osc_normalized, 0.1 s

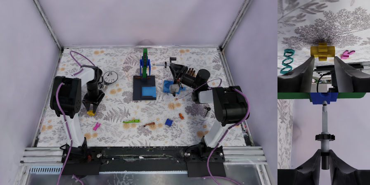R 426 -158 192, 52 85 -1, 0 1 100, 16. L 247 285 39, -26 9 -96, -33 -94 0, 36. Camera -192 20 958, 51 0 -86, -1 -100 0

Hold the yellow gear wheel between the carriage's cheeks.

[0.000, 0.000, 0.000, 0.000, 0.000, 0.000, 0.99, 0.000, 0.000, 0.002, 0.000, 0.000, 0.000, 0.17]
